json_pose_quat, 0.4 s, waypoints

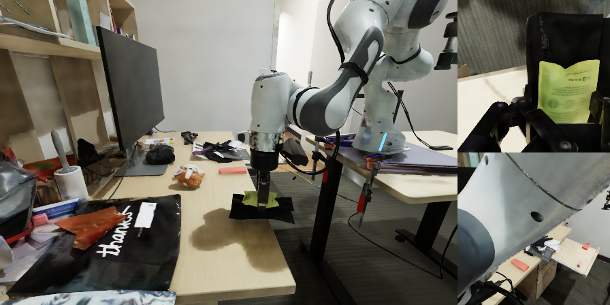R 579 306 51, 1 0 -100, 25 97 1, 66. Camera 740 813 397, -12 -93 -35, -99 13 0
{"arm": {"position": [0.579, 0.306, 0.051], "rotation": [0.002, 0.124, 0.992, 0.002], "gripper": 0.066}}

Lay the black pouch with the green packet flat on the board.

{"arm": {"position": [0.573, 0.305, 0.062], "rotation": [0.001, 0.129, 0.992, 0.001], "gripper": 0.026}}
